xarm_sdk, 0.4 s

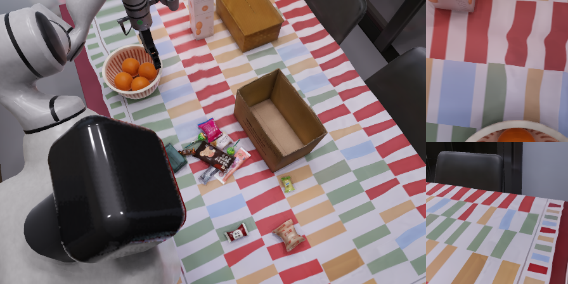R 335 -401 150, 74 35 -57, 41 -91 -2, 62. L 182 512 130, 2 2 -100, 11 -99 -2, 62. Camera 130 -93 829, 15 36 -92, 92 -38 0
right.set_servo_cartesian([335.3, -400.5, 150.4, -177.5, -55.0, 22.3])
right.set_gripper_position(850)
left.set_servo_cartesian([182.0, 511.9, 130.0, -178.8, -1.2, 6.2])
left.set_gripper_position(850)

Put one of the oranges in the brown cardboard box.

left.set_servo_cartesian([160.1, 524.7, 119.5, -178.3, 1.7, 7.5])
